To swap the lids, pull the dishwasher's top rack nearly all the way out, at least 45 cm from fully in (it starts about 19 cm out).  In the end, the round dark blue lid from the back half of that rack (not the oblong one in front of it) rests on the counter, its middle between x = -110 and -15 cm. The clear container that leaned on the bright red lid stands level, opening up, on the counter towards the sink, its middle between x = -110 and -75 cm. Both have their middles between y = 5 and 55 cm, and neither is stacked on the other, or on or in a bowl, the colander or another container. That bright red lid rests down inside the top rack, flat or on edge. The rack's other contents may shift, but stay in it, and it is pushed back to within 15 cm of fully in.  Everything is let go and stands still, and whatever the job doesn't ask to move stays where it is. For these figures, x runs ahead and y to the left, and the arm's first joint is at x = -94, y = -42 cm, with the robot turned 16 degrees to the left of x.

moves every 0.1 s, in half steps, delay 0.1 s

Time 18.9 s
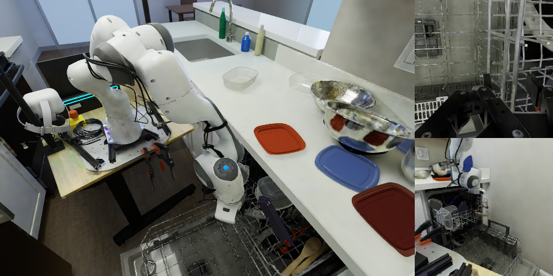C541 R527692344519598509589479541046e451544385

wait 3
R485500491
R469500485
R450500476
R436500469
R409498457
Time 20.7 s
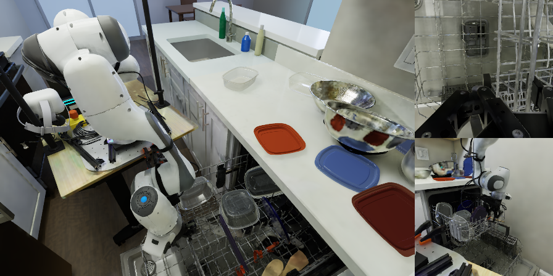C541 R474692320519598510589479540046e423537371

R371498439
R395498450
R414500459
R447500473
R471500484
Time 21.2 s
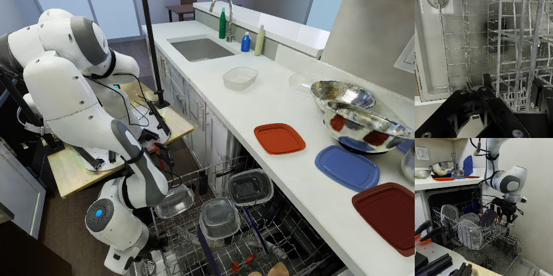C541 R453691311519598508590479539046e411536368

R489500490
R496500491
R496500491
R496500491
R495500489
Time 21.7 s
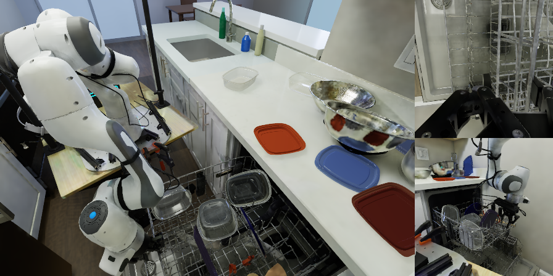C541 R451691311519598509589479540046e410536368

R496500491
R496502491
R497504493
R497504493
R497504493
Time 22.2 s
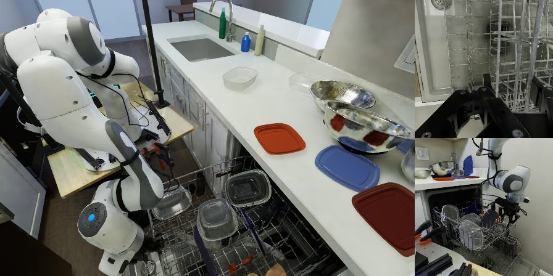C541 R451691310519598510589479541046e410536368

R498504495
R498504495
R498504495
R498504496
R499504498
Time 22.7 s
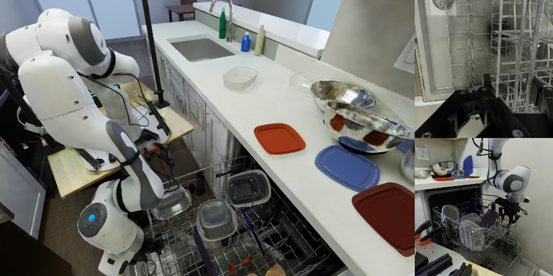C541 R450691310518598510589479541046e410536368

R501504497
R502504499
R502504499
R499478498
R497450497499502498500
R497404497498504496500
R497360499500506496500
R527336517504508494505
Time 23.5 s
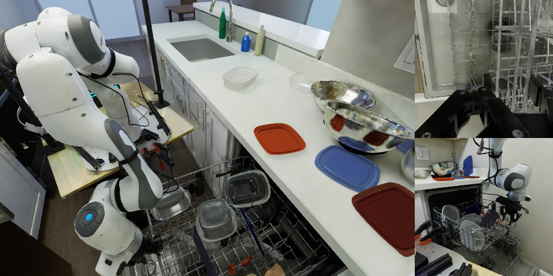C541 R450687307519598508589480541046e410534370

R558330542508510492505
R612368571509510492500
R649412590509510492500
R670456600510510493500
R679482599510510493500
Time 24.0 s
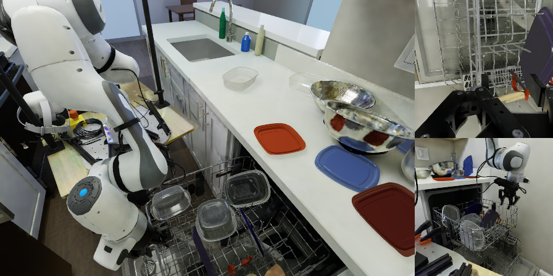C541 R464664307523597506590476538051e412522379

R677494591508510494500
R676496578508512492500
R678500568508512492500
R682502562507512490500
R682504558507512490500
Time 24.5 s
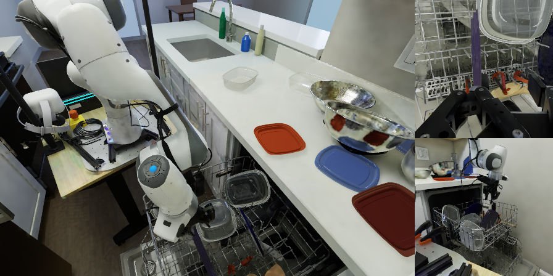C541 R496663321525596508590474534051e424523383

R684506557507512490500
R665506552508512492500
R647506547506512493500
R596506530505510496500
R553506516504508498500
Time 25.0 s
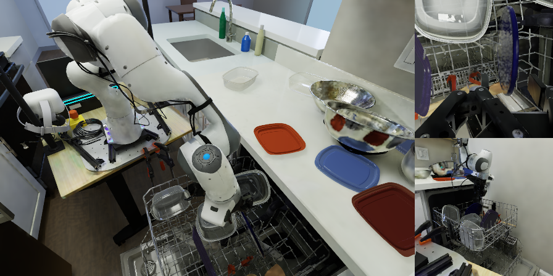C541 R526663330530595508590469530051e436529383

R520506506504506500500
R506502504
R503500507
R506500515
R507498516
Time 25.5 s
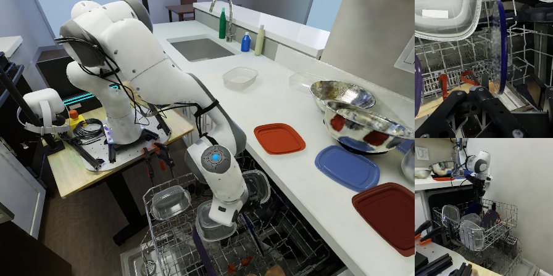C541 R529664329530595508591469528051e439531383

R505498517
R504498514
R502498510
R500498504
hold
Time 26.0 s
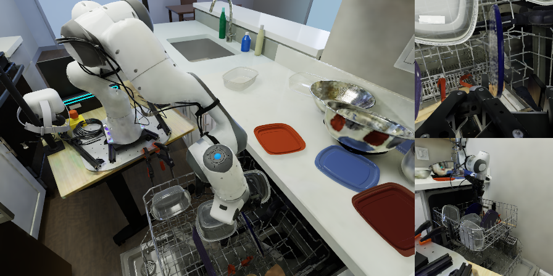C541 R530664331530595509591469527051e439532383

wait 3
R508522499501496497500
R514548498502490495500
R523576499502488495500
R531598497499488494500
R535598496498490495500
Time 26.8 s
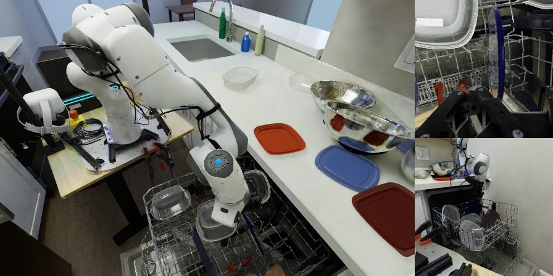C541 R531669333530595512590468528051e440535381

R537592495496494495500
R534570492494494496500
R528552490492494497500
R520532487492494497460
R511518486490494498460
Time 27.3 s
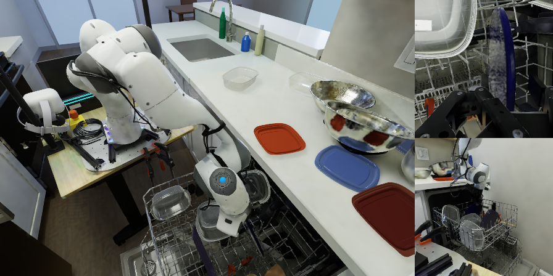C541 R535682334532594515590465528050e444545377

R507512486490494498460
R504508489491494500461
R504510489491494500471
R503510492491494500480
R501510493493496499489
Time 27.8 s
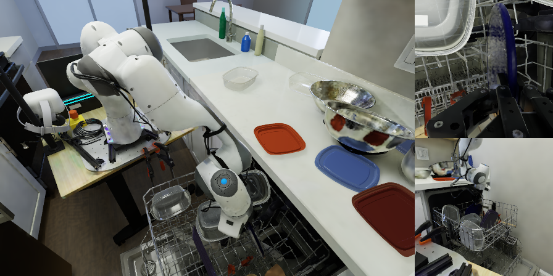C541 R536682333532594514589465529011e444547377

R504510494495498498490
R505508498497500499490
R505504502498500501491
R505500502
R505500502
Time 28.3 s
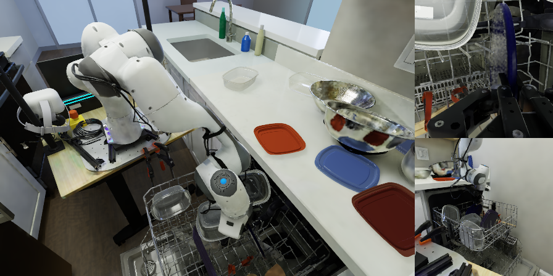C541 R536683332532594511588466533010e445547377

R503498503
hold
R496480500
R488460497
R477430493
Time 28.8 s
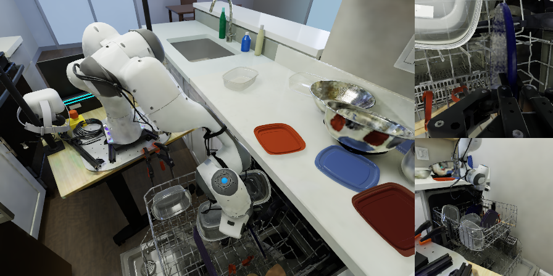C541 R537684332532594511588466533010e445547377

R466398491
R453374492
R436364499505500502491
R428370505506500504491
R425380513508500503491
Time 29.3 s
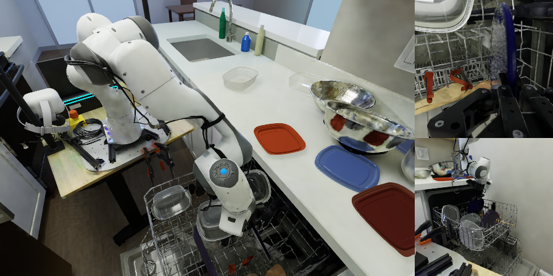C541 R536669327534594509588465532009e441540379

R434416520508500503491
R448448525506498504491
R457474527506498504491
R466488528506498504491
R469490524505498502491
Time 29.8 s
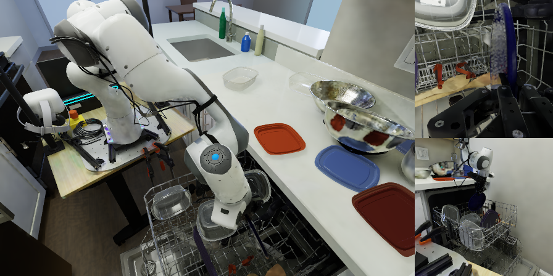C541 R531658326533594509589466532009e436530382

R471486519
R474484516
R478484510
R487488506
R495494502
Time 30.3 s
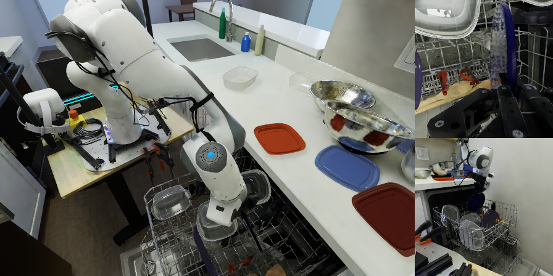C541 R528657329532594511589466531009e435528383

hold
R504504500
R505506498
R505504496
R507504495
